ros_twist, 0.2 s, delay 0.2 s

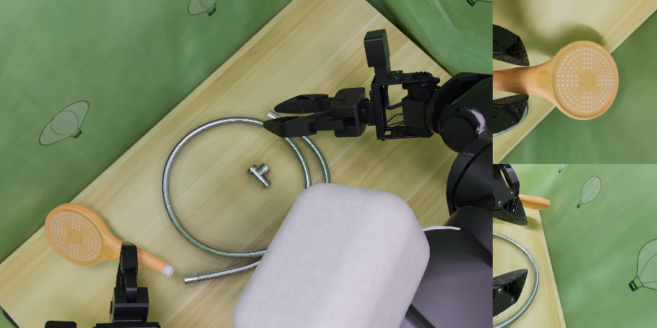R 325 -193 217, 69 60 -41, 22 -71 -67, 60. L 347 166 115, 66 -34 -67, 34 -66 67, 39. Camera 155 39 1118, 15 -15 -98, -70 -71 0

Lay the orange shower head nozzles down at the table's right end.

right_twist: {linear: {x: -0.068, y: 0.168, z: -0.028}, angular: {x: 0.85, y: 0.20, z: -0.02}}
right_gripper: {position: 0.060}
left_twist: {linear: {x: -0.027, y: -0.179, z: 0.072}, angular: {x: -0.88, y: -0.26, z: -0.35}}
left_gripper: {position: 0.000}
